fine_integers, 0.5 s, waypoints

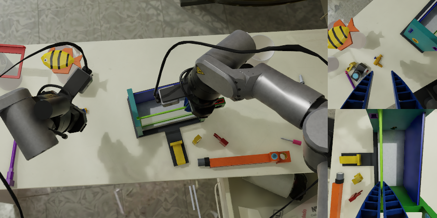R 441 -28 112, -7 23 -97, 96 27 -1, 4. L 411 260 183, 38 -9 -92, -51 -85 -12, 36. Camera 138 31 1125, 28 1 -96, 2 -100 0
44117,-2816,11183,-17743,-23426,-2025,397,41072,25996,18253,-29484,8449,-6172,3556

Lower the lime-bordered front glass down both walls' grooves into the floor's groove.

44012,-2787,10755,-17781,-23448,-1943,0,41067,25979,18259,-29494,8452,-6155,3596
